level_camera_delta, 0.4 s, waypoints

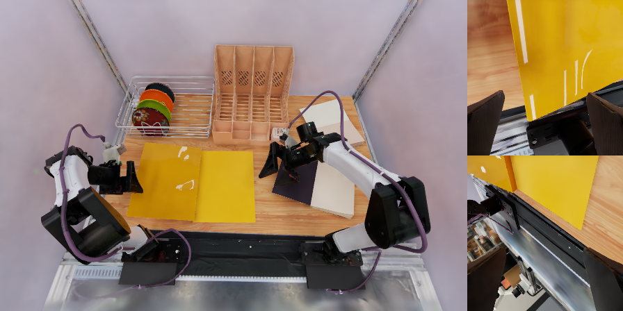R 116 708 331, -74 67 1, 67 74 -4, 84. L -373 735 300, 35 89 30, 94 -34 -7, 84. Camera 855, -1 86 51, 100 1 0

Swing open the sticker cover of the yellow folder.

R500500500500500500501 L507432501499500499499
